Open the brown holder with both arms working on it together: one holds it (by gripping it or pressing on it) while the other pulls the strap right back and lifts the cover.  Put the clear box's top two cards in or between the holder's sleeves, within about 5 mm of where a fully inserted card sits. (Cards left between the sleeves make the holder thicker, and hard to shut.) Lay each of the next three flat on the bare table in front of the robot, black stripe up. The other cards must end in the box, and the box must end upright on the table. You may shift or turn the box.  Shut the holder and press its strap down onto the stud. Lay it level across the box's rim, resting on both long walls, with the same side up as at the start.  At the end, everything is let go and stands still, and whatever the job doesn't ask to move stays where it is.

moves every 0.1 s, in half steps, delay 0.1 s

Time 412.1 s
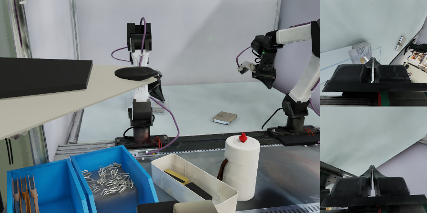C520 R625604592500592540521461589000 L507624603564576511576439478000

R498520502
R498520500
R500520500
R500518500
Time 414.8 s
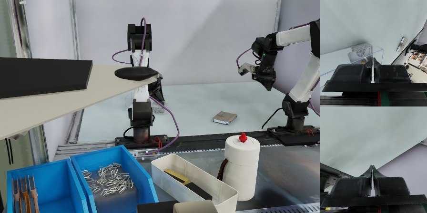C520 R625606592498592539521462590000 L508627602564576511576439478000

hold
L498500500502502502500
L498502500504506501500
L494502501504504501500
L488502504
L484500504504500501500
L481500505
L481498505504498501500
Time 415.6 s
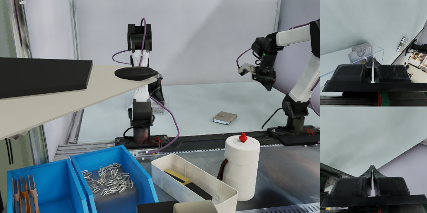C520 R625606592498592539521462590000 L508627602564576511576439478000

L477498505
L479498505
L482498505
L488498504
L490498503
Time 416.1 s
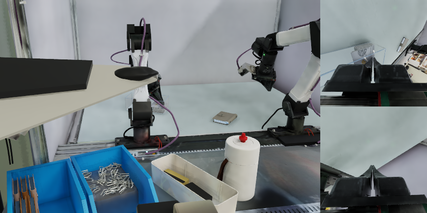C520 R625606592498592539521462590000 L506627603564576512576439479000

L490498503
L492498503
L494498503
hold
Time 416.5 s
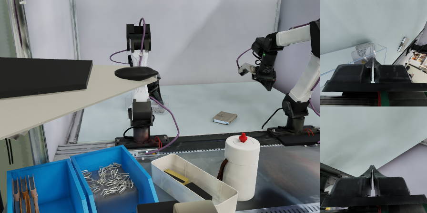C520 R625606592498592539521462590000 L505627603564576513576439478000

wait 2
L500496500494492499500
L502494500490488497500
L500494500490486499500
L500496500492488499500
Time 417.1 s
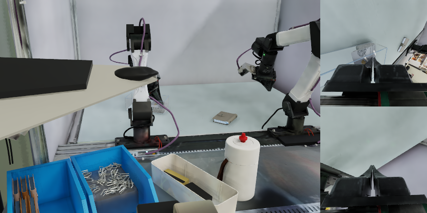C520 R625606592498592539521462590000 L505627603564576513576439479000

L500496500494490499500
L502496500494494499500
L502496500496494501500
L502496500496494501500
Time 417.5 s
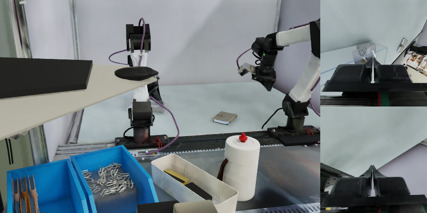C520 R625606592498592539521462590000 L505627603564576513577439482000

L502496500496494501500
hold
hold
hold
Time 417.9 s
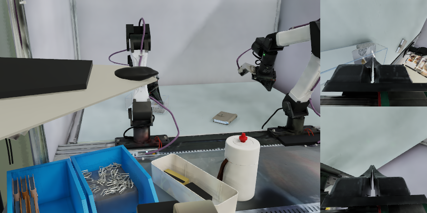C520 R625606592498592539521462590000 L505627603564576513577438484000

hold
hold
L496498503
L494498503
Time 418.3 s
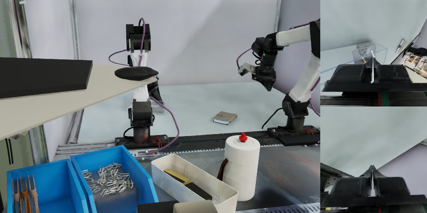C520 R625606592498592539521462590000 L505627603564576513577438486000

L490498503502498500500
L488498504
L488498504
L492498503
L494498503
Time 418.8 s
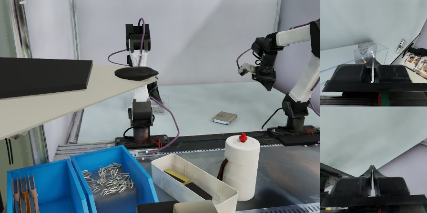C520 R625606592498592539521462590000 L504627603563576514577438486000

L496498503
L496498503
L498498502
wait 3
L494498503502500500500
L490498503502498500500
L486498504
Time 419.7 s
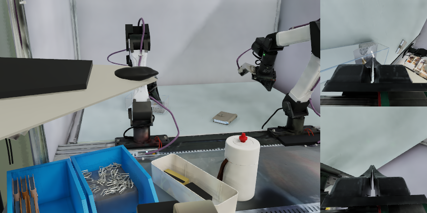C520 R625606592498592539521462590000 L503627603563576514577438487000

L484498504500496500500
L490498503
L494498503
L498498500
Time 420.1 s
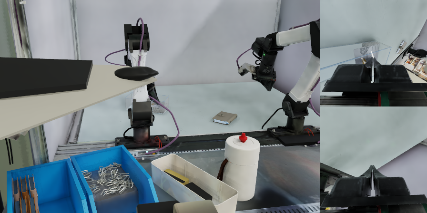C520 R625606592498592539521462590000 L501627604563576516578438488000

L500498500
hold
L502492502504512501500
L505486503506526501500
L503476506504524501514
L502478500500518500507
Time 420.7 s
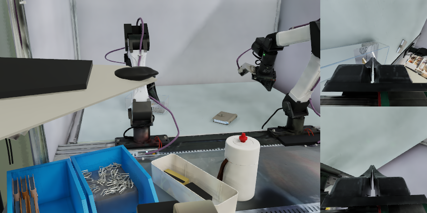C520 R625606592498592539521462590000 L500624606563576516578439482000

L483488492494510499513
L465490493490506497505
L442498504492504497516
L430508508492502497511
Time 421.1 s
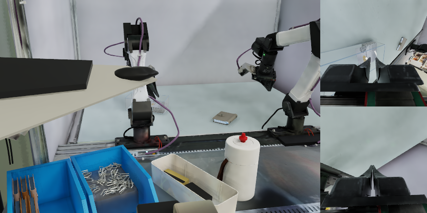C520 R625606592498592539521462590000 L497619608563576515577441477015

L451518497489504496507
L474532490489506496505
L490540487489506496505
L499534490491506495500
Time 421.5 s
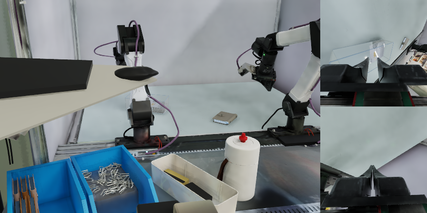C520 R625606592498592539521462590000 L487620610563577515578441478026

L509536491493504497500
L515534492495502497500
L519534491
L524534486493502497500
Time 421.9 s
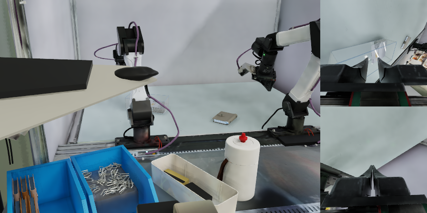C520 R625606592498592539521462590000 L487623609563576513577440478028

L527530488495500497500
L529524490
L533522489
L535514491
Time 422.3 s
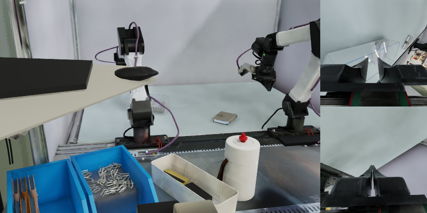C520 R625606592498592539521462590000 L488626608563576512577440478028

L529508494
L523504495
L518500495
L516500496
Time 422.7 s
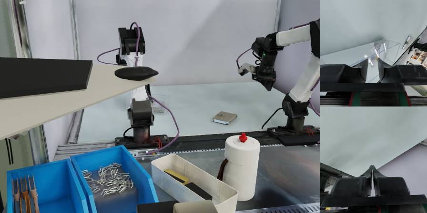C520 R625606592498592539521462590000 L490628608563576511577440478028

L516500496
L514498496
L512498498
L506498499
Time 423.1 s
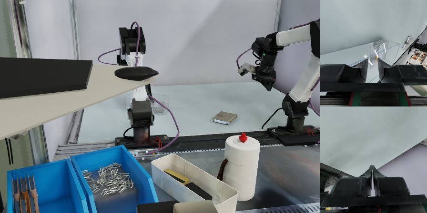C520 R625606592498592539521462590000 L491628607563576511577440479028

L504498499
hold
hold
L506498499
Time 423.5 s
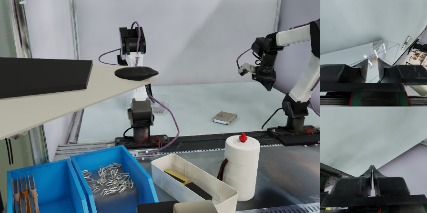C520 R625606592498592539521462590000 L492628607564576511577439479028

L508500497
L506502497500502500491
L502502500500502500491
L496500503500500500488
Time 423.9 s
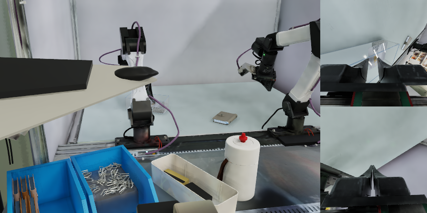C520 R625606592498592539521462590000 L493628607564576511576439479023

L492500503500500500494
L492496503500500500492
L488492504500500502493
L488486504498500502491
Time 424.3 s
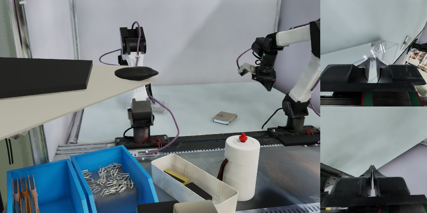C520 R625606592498592539521462590000 L494628607565575511575438479016

L486482504499500504493
L488478504499500504487
L490478503501500506489
L494474503501500508491
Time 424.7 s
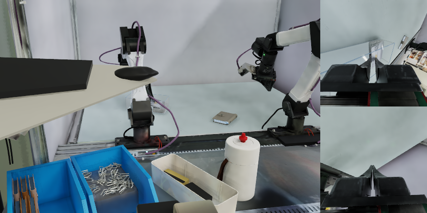C520 R625606592498592539521462590000 L494625606567574511574436479009

L498474502501500508493
L502474502499500510495
L504472501499502510500
L500458502503500520500
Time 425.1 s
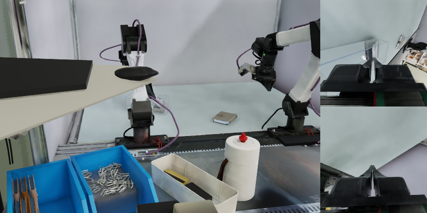C520 R625606592498592539521462590000 L496621606567573511574436479004

L495440505506500527500
L491418505509500537497
L487408506510498541497
L484436504505498532497
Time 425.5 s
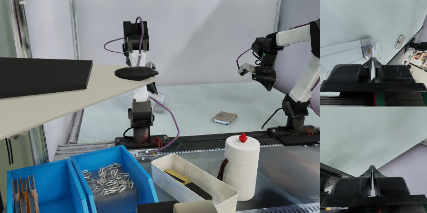C520 R625606592498592539521462590000 L498613606561578513579443475004

L480466501499496522497
L477496497494496515497
L477508495492496513497
L480506499494496511497
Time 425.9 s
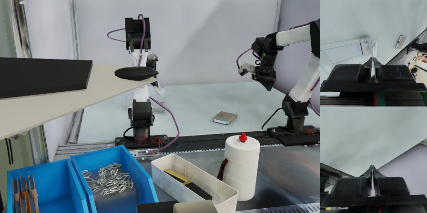C520 R625606592498592539521462590000 L498606607555582516582450473004

L480506501496496511497
L484504502497496508497
L488504504497498507497
L494506503
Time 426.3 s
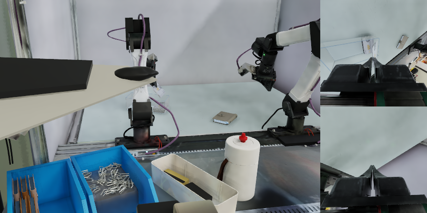C520 R625606592498592539521462590000 L497606606551584515585453475004

L498506502
L500510500
L502510498
L502506500
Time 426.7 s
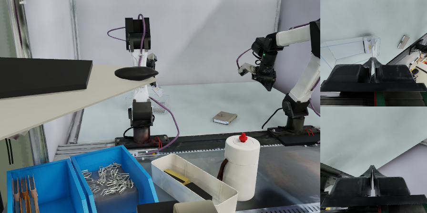C520 R625606592498592539521462590000 L496606607550585515585454475004

hold
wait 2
L504504501494506499497
L507508505488514498497
L505508505488514498497
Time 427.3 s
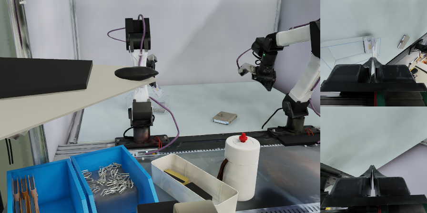C520 R625606592498592539521462590000 L496607607550586513585454476004

L504510499490514497497
L506508489492514497497
L506510489493514497497
L507510493495512497497
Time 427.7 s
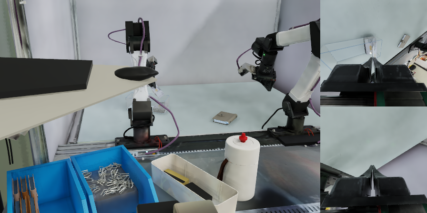C520 R625606592498592539521462590000 L496609609551586507584452476004

L507510491495510497497
L507508491496508499497
L507508491496508499497
L507508491498506498497
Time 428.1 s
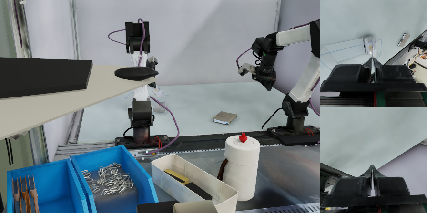C520 R625606592498592539521462590000 L496609609552585506583451475004

L507508491498506498497
L507508491498506498497
L505508491496504499497
L505508493
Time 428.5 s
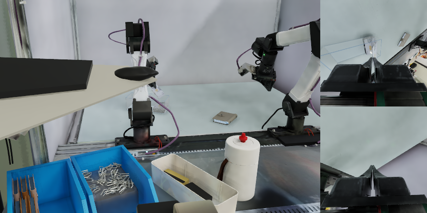C520 R625606592498592539521462590000 L496609609552585505583451473004

L502506498
hold
L498492500
L498492500
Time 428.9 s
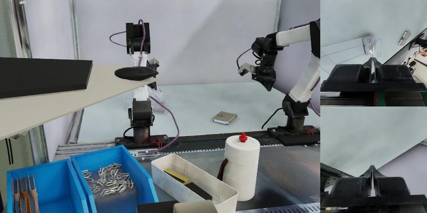C520 R625606592498592539521462590000 L497611608552585502582450473004

L498492500
L498492502
L498492502
L498492502
L498492502
L500492502
L501492504
L503492506
L503496504506496497497
L502500502509492495497
L502508498513486490497
L502518498512484486497
L499526504510486484497
L500528512508488485497
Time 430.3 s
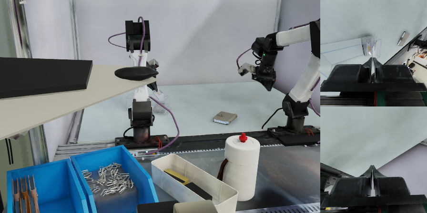C520 R625606592498592539521462590000 L498612604555583507582448475004

L503524518508490485497
L505516518508492487497
L505512518506494487497
L503510518506494487497
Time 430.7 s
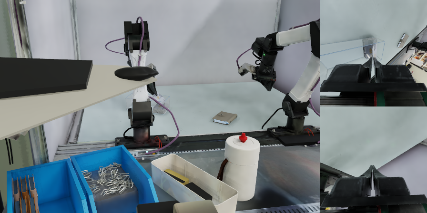C520 R625606592498592539521462590000 L497617604559580509580444478004

L502512516506496485497
L504514516504496485497
L504512516504496489497
L504510516505498491497
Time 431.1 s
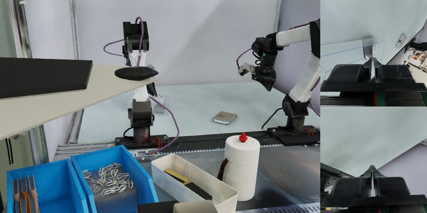C520 R625606592498592539521462590000 L497617604562578510578441479004

L504510516503498493497
L502508516503498493497
L502508514503498493497
L502508514503498493497
L502508514503498493497
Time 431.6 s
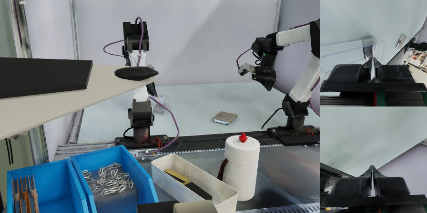C520 R625606592498592539521462590000 L498618604562577511577441478004

L501510510
L501510506
L500510502
L500506500
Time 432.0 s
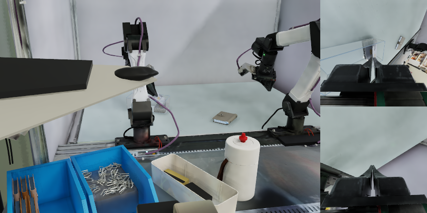C520 R625606592498592539521462590000 L498618606565575513576439478004

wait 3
L502510498498502502508
L505520495496504503500
L501526496496504503514
L497530496
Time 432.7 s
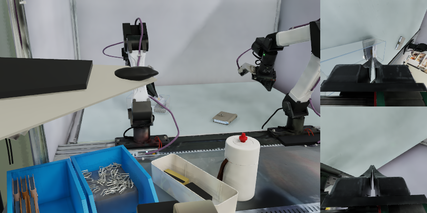C520 R625606592498592539521462590000 L498620606565575513576438479005

L492530497
L488530498498504502495
L488530498
L485532496
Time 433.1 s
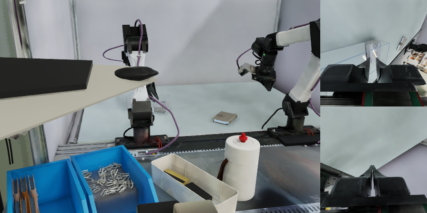C520 R625606592498592539521462590000 L497623607565575512576438480014

L491528495501504504509
L497524492501504504509
L499518492501504504514
L501512492501504504508
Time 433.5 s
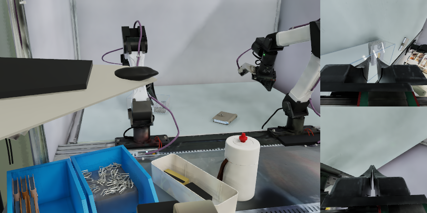C520 R625606592498592539521462590000 L496627607565575512576438480021

L489506496500504502506
L480504499
L470496500
L464486505
